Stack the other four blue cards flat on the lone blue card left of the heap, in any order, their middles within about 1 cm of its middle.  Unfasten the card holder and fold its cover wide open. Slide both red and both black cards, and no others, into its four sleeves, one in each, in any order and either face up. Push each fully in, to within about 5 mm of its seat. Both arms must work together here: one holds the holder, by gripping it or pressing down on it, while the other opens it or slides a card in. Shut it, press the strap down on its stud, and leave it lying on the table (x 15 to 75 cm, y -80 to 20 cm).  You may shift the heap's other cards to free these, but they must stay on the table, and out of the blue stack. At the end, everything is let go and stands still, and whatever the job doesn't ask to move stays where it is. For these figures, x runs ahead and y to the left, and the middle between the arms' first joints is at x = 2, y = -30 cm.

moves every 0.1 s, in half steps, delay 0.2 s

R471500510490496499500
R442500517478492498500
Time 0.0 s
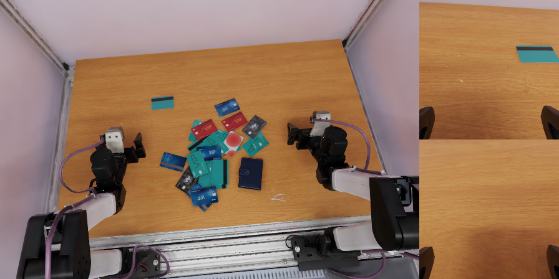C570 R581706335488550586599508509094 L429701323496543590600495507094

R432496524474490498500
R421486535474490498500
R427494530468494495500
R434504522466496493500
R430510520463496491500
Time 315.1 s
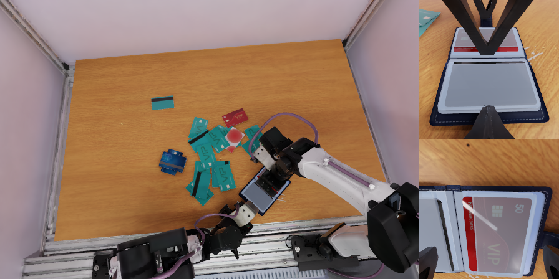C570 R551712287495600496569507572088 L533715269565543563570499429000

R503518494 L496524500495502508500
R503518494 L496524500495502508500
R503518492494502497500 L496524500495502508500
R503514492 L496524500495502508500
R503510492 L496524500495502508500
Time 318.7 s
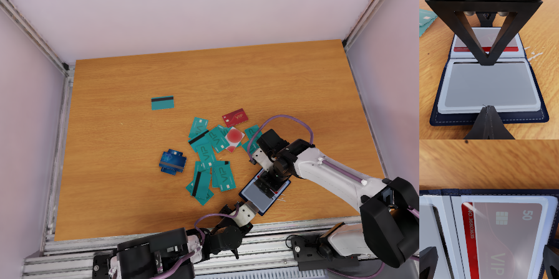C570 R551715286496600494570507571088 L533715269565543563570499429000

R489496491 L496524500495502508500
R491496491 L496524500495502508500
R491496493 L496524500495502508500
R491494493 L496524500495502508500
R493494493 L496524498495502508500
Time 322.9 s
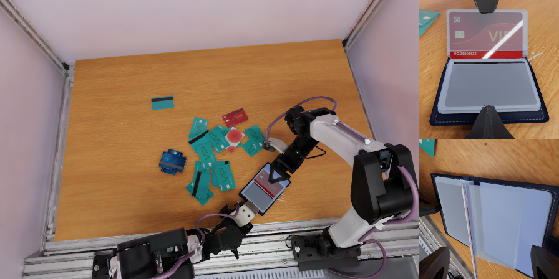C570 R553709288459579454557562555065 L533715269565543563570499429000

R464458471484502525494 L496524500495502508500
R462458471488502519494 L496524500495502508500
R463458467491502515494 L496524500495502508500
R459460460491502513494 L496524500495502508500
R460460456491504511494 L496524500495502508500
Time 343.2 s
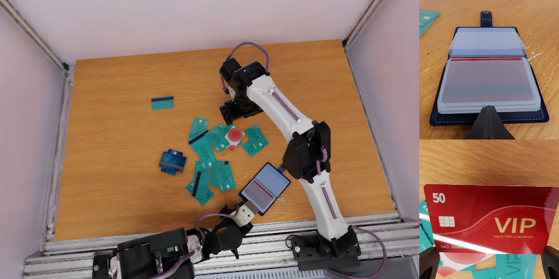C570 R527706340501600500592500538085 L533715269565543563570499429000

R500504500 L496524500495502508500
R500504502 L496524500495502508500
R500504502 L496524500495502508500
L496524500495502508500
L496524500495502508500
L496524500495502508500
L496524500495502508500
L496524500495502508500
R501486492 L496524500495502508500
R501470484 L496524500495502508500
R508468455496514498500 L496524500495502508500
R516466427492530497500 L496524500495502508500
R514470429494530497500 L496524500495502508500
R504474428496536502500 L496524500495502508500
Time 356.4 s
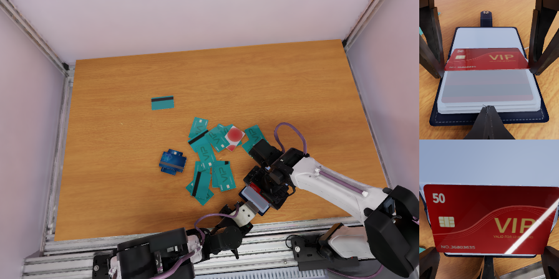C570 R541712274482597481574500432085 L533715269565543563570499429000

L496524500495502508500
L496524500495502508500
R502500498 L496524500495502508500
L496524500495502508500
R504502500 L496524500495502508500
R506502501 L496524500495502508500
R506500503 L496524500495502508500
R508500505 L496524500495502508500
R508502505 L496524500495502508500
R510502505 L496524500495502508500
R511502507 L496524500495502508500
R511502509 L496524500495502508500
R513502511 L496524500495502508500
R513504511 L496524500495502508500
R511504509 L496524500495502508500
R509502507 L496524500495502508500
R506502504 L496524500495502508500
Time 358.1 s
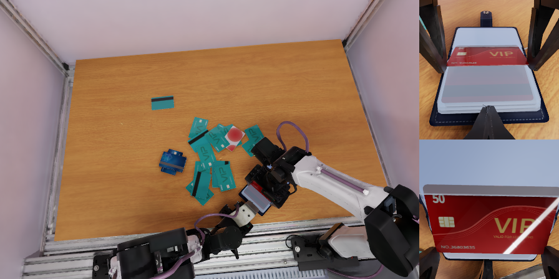C570 R542713276482597482573501432085 L533715269565543563570499429000

R506502503 L496524500495502508500
R506502503 L496524500495502508500
R506502503 L496524500495502508500
R506502503 L496524500495502508500
R504500502 L496524500495502508500
L496524500495502508500
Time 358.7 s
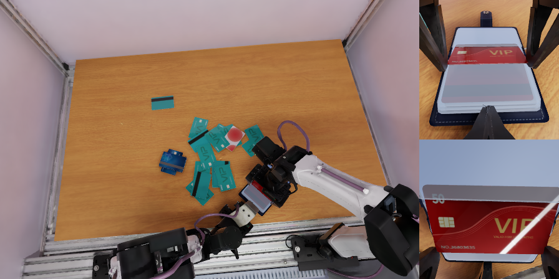C570 R542713276482597482574501433085 L533715269565543563570499429000

L496524500495502508500
L496524500495502508500
L496524500495502508500
L496524500495502508500
R504500502 L496524500495502508500
R507502507 L496524500495502508500
R511502511 L496524500495502508500
R513504513 L496524500495502508500
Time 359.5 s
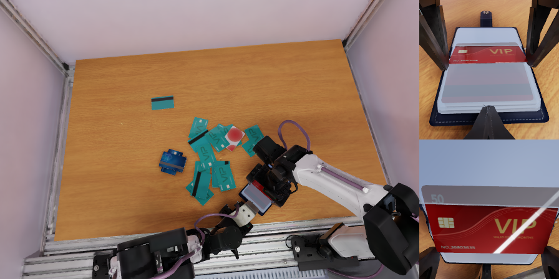C570 R543713277482597481574501433085 L533715269565543563570499429000

R513502515 L496524500495502508500
R513502517 L496524500495502508500
R513502517 L496524500495502508500
R512502519 L496524500495502508500
R512502519 L496524500495502508500
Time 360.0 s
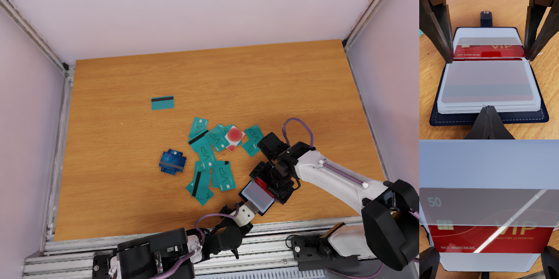C570 R546714279482596480574500432085 L533715269565543563570499429000

R512502519 L496524500495502508500
R513500517 L496524500495502508500
R511500517 L496524500495500508500
R509500517 L496524500495500508500
R509500515 L496524500495500508500
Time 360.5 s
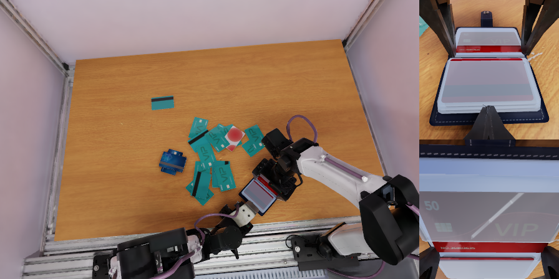C570 R548715281481596480573500432085 L533715268565543563570499429000

R507500513 L496524500495502508500
R507498513506498497500 L496524500495500508500
R507500513506498497500 L496524500495500508500
R507498513506498497500 L496524500495500508500
R507498515506498497500 L496524500495500508500
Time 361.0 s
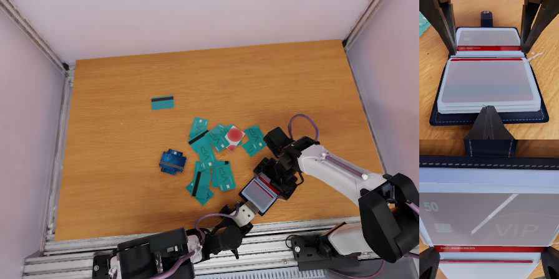C570 R549715282481596479574500432085 L533715268565543563570499429000

R507498515506498497500 L496524500495500508500
R507498513506498497500 L496524500495500508500
R505498512506498497500 L496524500495500508500
R505498512506498497500 L496524500495500508500
R505500512506500497500 L496524500495500508500
R505500512506500497500 L496524500495500508500
R505500512506500497500 L496524500495500508500
R505500512506500497500 L496524500495500508500
R505500512506500497500 L496524500495500508500
R505500512506500497500 L496524500495500508500
R505500512 L496524500495500508500
R505500510 L496524500495502508500
R505500508 L496524500495500508500
R505502508 L494524499495500508500
R505502508 L494524499495500508500
R505502508 L494524499495502508500
R505502508 L494524499495500508500
R505502508 L494524499495500508500
R505502508 L494524499495500508500
R505502508 L494524499495500508500
R505502508 L494524499495500508500
R503502506 L494524499495500508500
R502502502 L494524499495500508500
R502502502504500496514 L494524499495500508500
R502502502 L494524499495500508500
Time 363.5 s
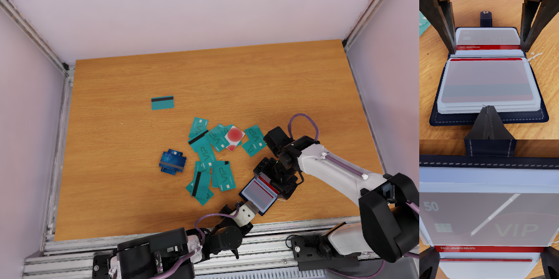C570 R549715282481596479574500433084 L533715269565543563570499429000

L494524499495500508500
R489498491497502506494 L494524499495500508500
R482498480491504511495 L494524499495500508500
R480498476489504513500 L494524499495500508500
R478498476489504513500 L494524499495500508500
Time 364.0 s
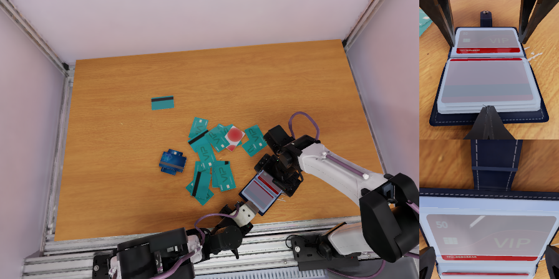C570 R552715285488598485575499434088 L533715269565543563570499429000

R480498476489504513500 L494524499495500508500
R480498476489504511500 L494524499495500508500
R484496479489502511500 L494524499495500508500
R486494481491502509500 L494524499495500508500
R487488485493500509500 L494524499495500508500
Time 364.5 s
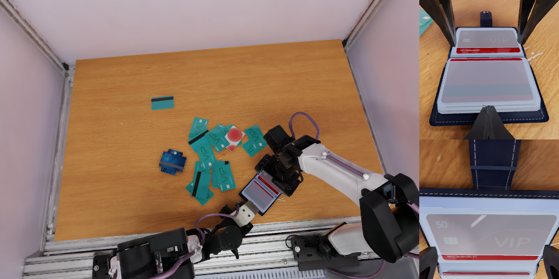C570 R551715285487598485574499433088 L533715269565543563570499429000

R491482489496500506500 L494524499495500508500
R495472494 L498510500498500504500
R498466496 L502496500500500500500
R520472506494500505495 L500486498
R539478517489500509495 L500478498
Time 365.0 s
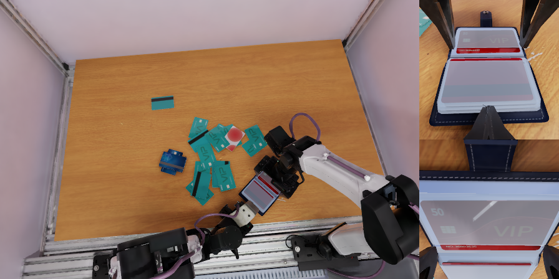C570 R550714283483597482573500432088 L533715269565543563570499429000

R554486529485500513494 L496464496
R561490533485496515494 L496452496
R558498527483490517494 L500444498503498492500
R558500521480488518494 L511432507505496484500
R537504513485486515494 L521426514499482486511
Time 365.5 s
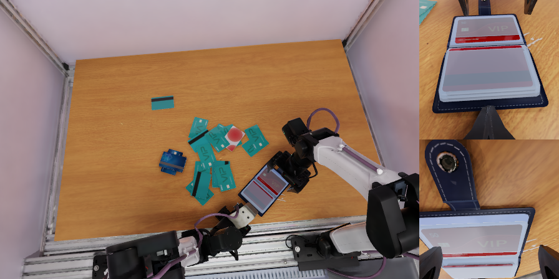C570 R559713286477595477568499427079 L530716266562550560568503427000

R515508507491484511494 L527420516493470489511
R498508500495484508494 L534414519489458491520
R492506499497486506494 L544410520487452491511
R494506499498490504494 L548408526487446487518
R494508501498490504494 L550406530487444483512
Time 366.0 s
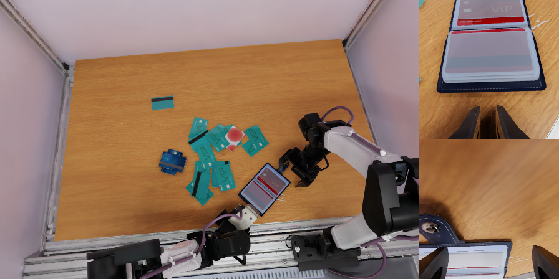C570 R566715289471591471569498427068 L528716263550563559573506431018

R498512502498492502494 L549412532488442481518
R500516502498492502494 L550424530487442483511
R502516502498492502494 L550438526485442485517
R504520500498492502494 L552440525485442483511
R506520499496492500494 L556440525486444479518
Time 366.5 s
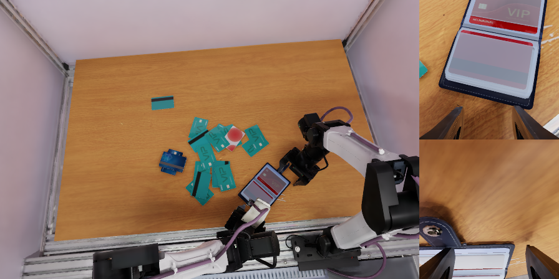C570 R565715289470591471569499428057 L532711263524578557589506455046

R506518497496492498494 L560442523484446477512
R506518497496492498494 L562446521482446474518
R508516497496492498494 L564450524480446472511
R510516495496492496494 L564454524480446470518
R511516493496492496494 L562458527480446470511
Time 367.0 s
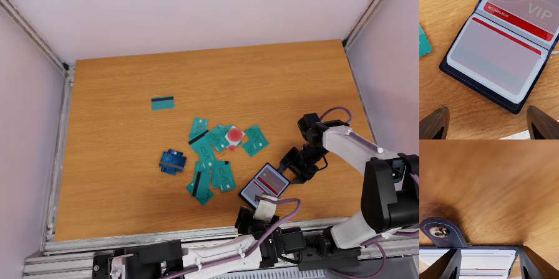C570 R564716290468590471570502428046 L536709261503587548598508481074

R513514493497494494494 L564462530481446468514
R512512495497496492494 L566466528481448466508
R514512495497498492494 L568470528481448464505
R514512495495498492494 L568472528481448462500
R514512495495498492494 L570476530481448460500
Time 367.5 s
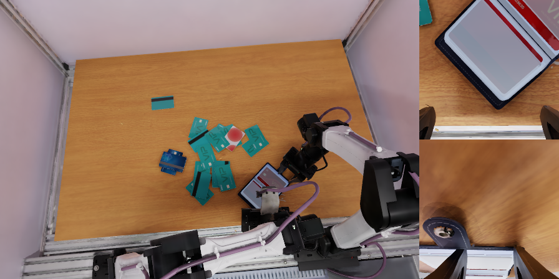C570 R564716290467590471571503430037 L539709260490595531599507509092

R515512493495498492494 L568480532484448458500
R514512495497498490494 L567484534486450457500
R514512495497498490494 L567484536488450455500
R514512495497498490494 L571478536494460455500
R514512497497498492494 L573480538496462453500
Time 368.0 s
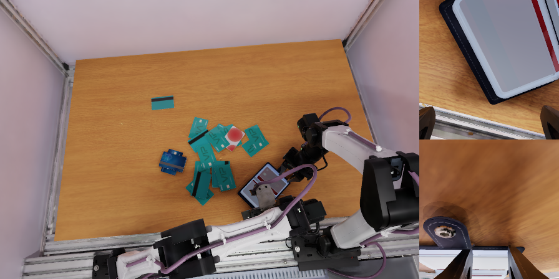C570 R563716289467589470571503430028 L539712259488599510593508536092

R514512497497498492494 L573484540496460453500
R512510499499498492494 L573484542500466454500
R512512497499498492494 L572478546506474458500
R514512497499498492494 L574470549514484459500
R514510497499498492494 L576464547517490461500
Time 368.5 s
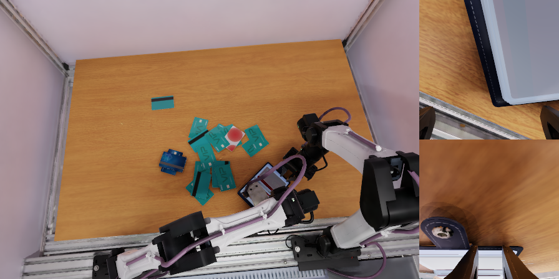C570 R564716289467589470571503430018 L538714258491600497584509553092

R514512495497498490494 L574464549519494462500
R514512495497498490495 L572464548519494464500
R515510493497498490495 L570464548519496466500
R515510493497498492495 L562464544517496467500
R515510491497498492495 L555466537517498471500
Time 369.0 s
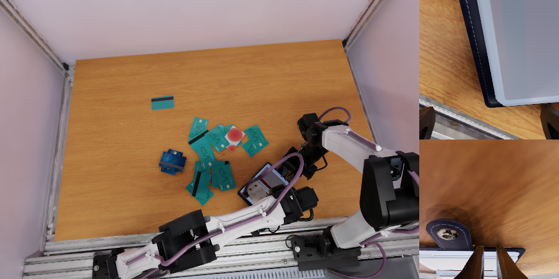C570 R564717290467590471571503430008 L541714259496600498583505556092

R513508491495498492500 L544470526512500477500
R511508493497498494500 L533478515510500483500
R509508493497498494500 L521488508505500490500
R509508493497498494500 L510498503
R509508493497498494500 L502504498
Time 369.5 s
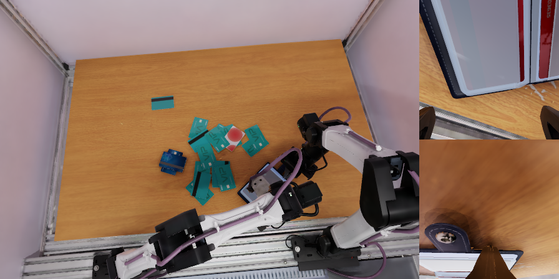C570 R564717290468590470571502430000 L547710263508600504582491557092

R509508493497498494500 L498506498
R511508493497498494500 L496508496
R511508493497498494500 L496508498
R511508493497498494500 L496508496
R509508493497498494500 L496508498
R509508493497498494500 L496508498
R509508493497498494500 L496508500
R509508493497498494500 L498508498
R509508493497498494500 L498508498
R511508493497498494500 L492514497500506502500
R511508493497498494500 L484522499500510502500
R511508493497498494500 L484528497500508502500
R509508493497498494500 L484530497500508502500
